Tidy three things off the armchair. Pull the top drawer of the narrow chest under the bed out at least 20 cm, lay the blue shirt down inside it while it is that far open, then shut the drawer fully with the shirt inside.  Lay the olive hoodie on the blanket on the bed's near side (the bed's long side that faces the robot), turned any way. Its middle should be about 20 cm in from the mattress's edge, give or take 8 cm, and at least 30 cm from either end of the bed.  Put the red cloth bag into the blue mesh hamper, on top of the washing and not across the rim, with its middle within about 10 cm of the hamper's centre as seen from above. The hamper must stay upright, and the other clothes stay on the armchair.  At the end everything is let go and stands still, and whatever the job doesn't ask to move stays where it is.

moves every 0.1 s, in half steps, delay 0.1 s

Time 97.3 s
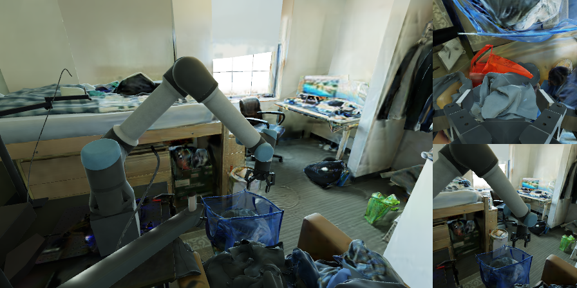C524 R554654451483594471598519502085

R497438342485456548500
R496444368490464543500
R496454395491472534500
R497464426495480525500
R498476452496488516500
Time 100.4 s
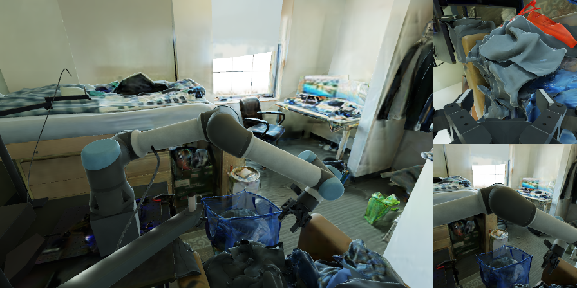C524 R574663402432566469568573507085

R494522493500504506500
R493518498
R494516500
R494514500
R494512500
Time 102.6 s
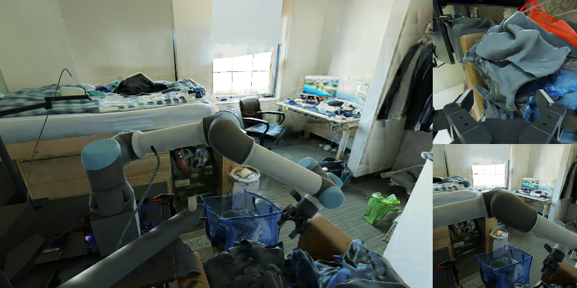C524 R572668399431565469567574506085

R476524468492488488500
R476524468492488488500
R479520473493490490500
R482518476495492491500
R484518480496494493500
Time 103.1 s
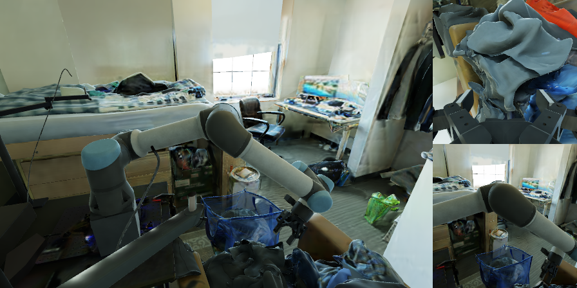C524 R569672395436568463571570508085

R486518481496494495500
R486518481496494495500
R487516483496496495500
R489514484496496495500
R490514486
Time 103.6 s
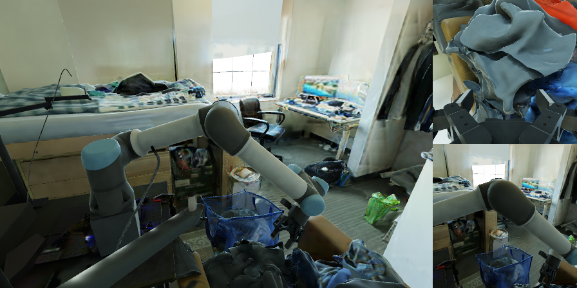C524 R566675393440569460572568509085

R492512488
R493512490
R493510492
R493510492
R494508493
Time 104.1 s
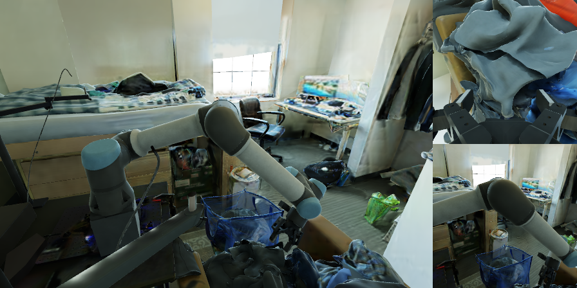C524 R565678391441569458573568509085

R494508493
R494508493
R494508495
R494508495
R494510495
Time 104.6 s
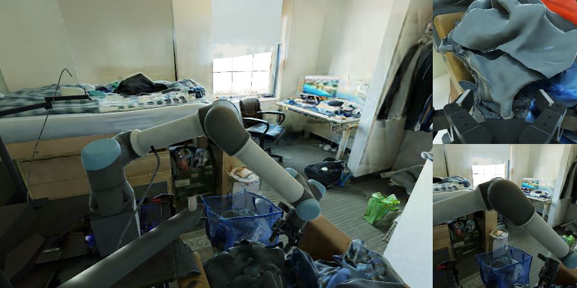C524 R565679390441570458574567509085

R494510495
R493512496
R492512494
R492514494
R490514495
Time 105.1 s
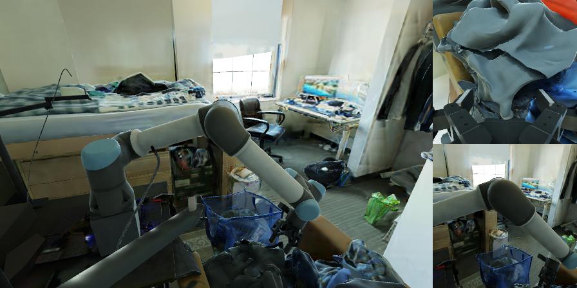C524 R565679390442570458574567509085

R490516495
R490516495
R491516497
R491514497
R491512498
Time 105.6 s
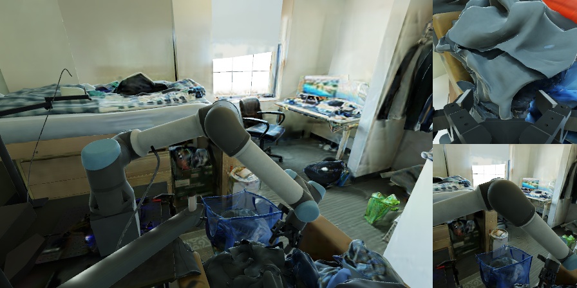C524 R564680389442570458574567509085

R491512498
R493510498
R495508497
R498504499
hold
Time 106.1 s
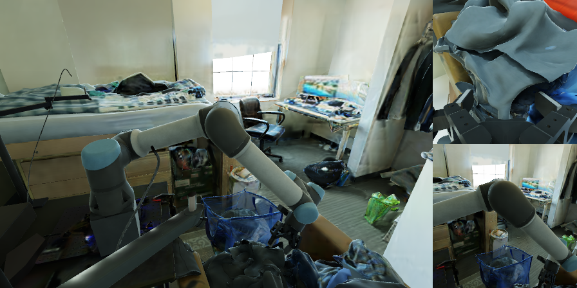C524 R563681389441569458573567509085

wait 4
R498490499
R493482498
R488482495501502502500
R488480493499502504500
R488484493
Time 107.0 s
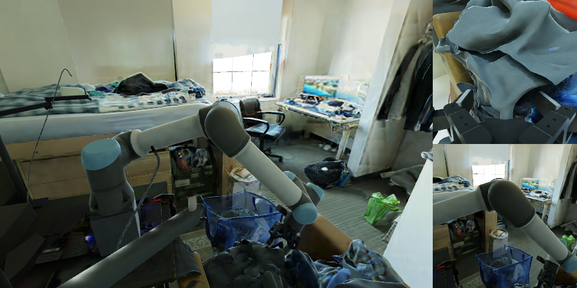C524 R562681389440569458573568509085

R489486493
R491488492499502502500
R492488494
R494488493499504502500
R494488493
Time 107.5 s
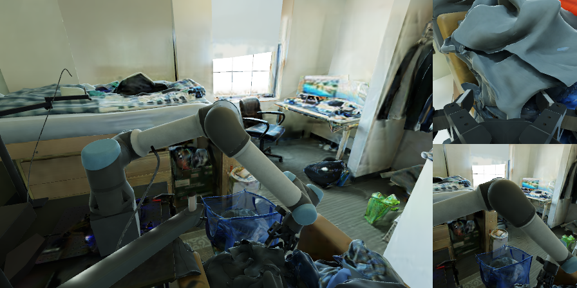C524 R560681388438567459571570508085

R496488495
R496488495498502501500
R499488496
R497488497498502501500
R497488497
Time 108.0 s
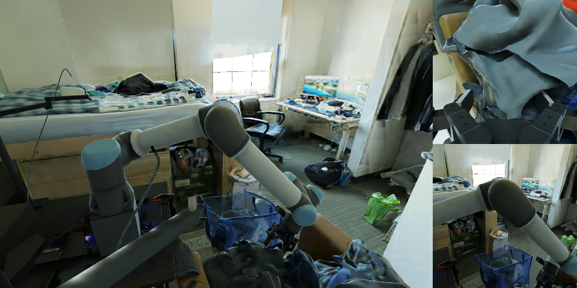C524 R558680387437566459570571507085

R496488495
R496488495499502502500
R498488494
R498488494
R499490496
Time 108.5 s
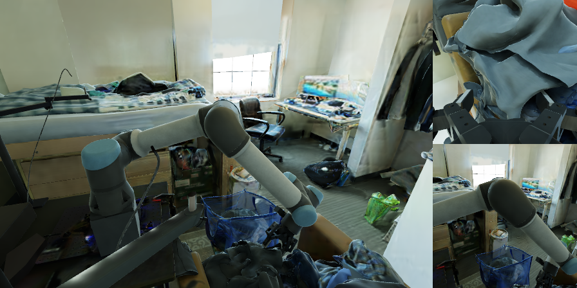C524 R557680387436565459569572506085

R497490497498502501500
R499492496
R499492498
R501492498
R501492498
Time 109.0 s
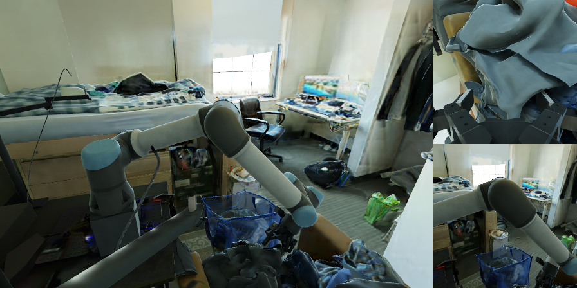C524 R556680387435564459569573505085

R504492499
R504492499
R504492499
R504494499
R504496499
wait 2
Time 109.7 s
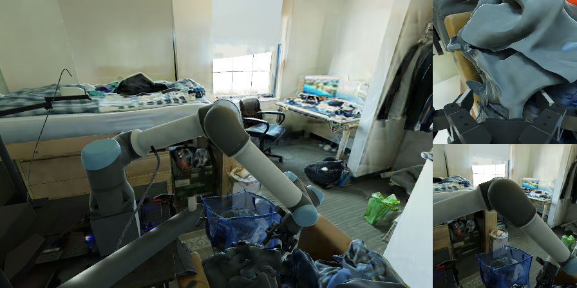C524 R557679386435564459569572504085

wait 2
R501508502501500498500
R499512502503500495500
R499518502502502493500
R497516503503502495500
R496516501502502493500
R496516501502502493500
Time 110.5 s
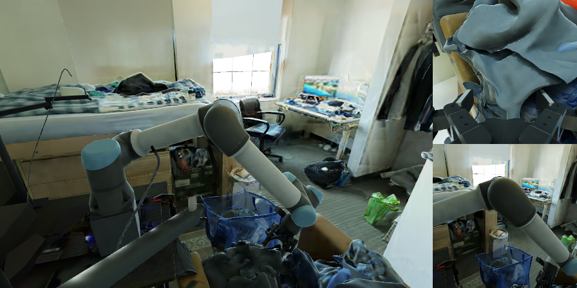C524 R557680386436566460571571505085

R494516502502502493500
R494516502502502493500
R494516502
R492512500
R491510498
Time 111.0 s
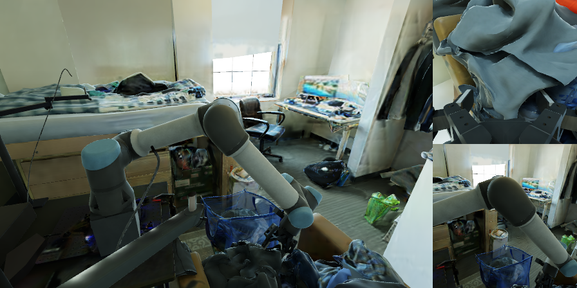C524 R557682386439569461573568504085

R489510497
R489508497
R489508497
R487508498
R489508497
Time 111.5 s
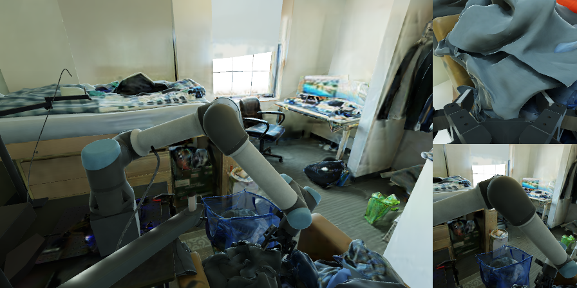C524 R556683386439569461574567505085

R489508497
R487506498
R486506496
R486506496
R486506496
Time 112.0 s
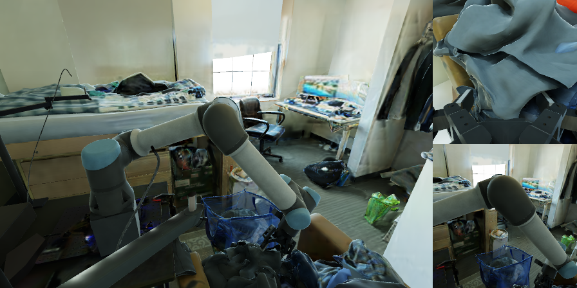C524 R555683386439570462574567505085

R486506496
R486506496
R486506496
R489506497
R489506497
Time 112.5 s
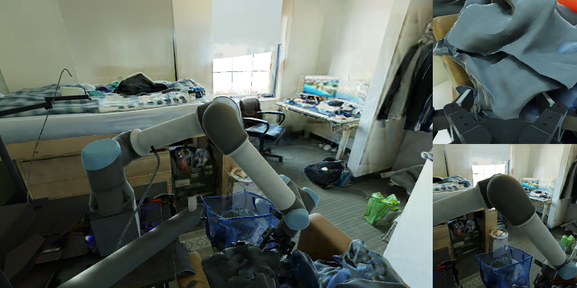C524 R555683385439570462574567505085

R491506498
R491506498
R491506498
R491506498
R491506498
R491506498
R491504498
R491504498
R491504498
R493506498
R496504501501500504493
R501502502501498504493
R503500503499498504493
hold
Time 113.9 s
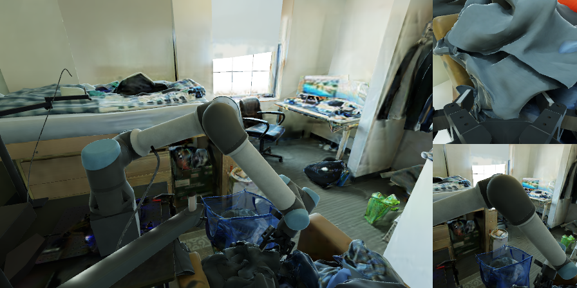C524 R554683385439569462574567505085

R503504503499498504491
R504504505500498506493
R504506505500498506493
R504506505500498506486
R504506505500498506491
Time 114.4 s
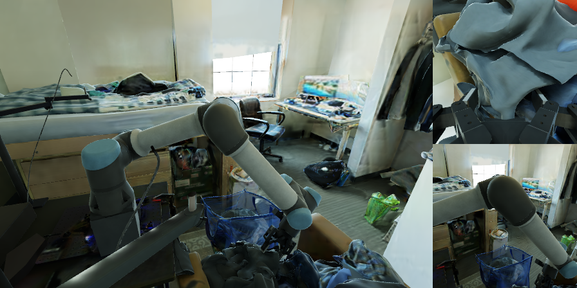C524 R556682385438568461573569505072

R504508507498498507493
R502508506499498504493
R502508506499498504491
R502508506499498504493
R502510508497498505493
